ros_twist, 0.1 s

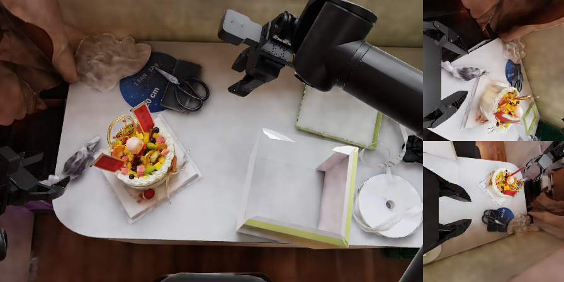R 547 -69 249, 8 43 -90, 98 -21 -1, 49. L 394 388 81, 54 -46 -71, -64 -77 0, 94. Camera 164 -3 992, 30 -1 -95, -2 -100 0

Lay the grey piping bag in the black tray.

right_twist: {linear: {x: -0.164, y: -0.178, z: 0.089}, angular: {x: -0.22, y: 0.06, z: 0.42}}
right_gripper: {position: 0.055}
left_twist: {linear: {x: -0.008, y: -0.002, z: -0.004}, angular: {x: 0.00, y: 0.00, z: 0.00}}
left_gripper: {position: 0.094}
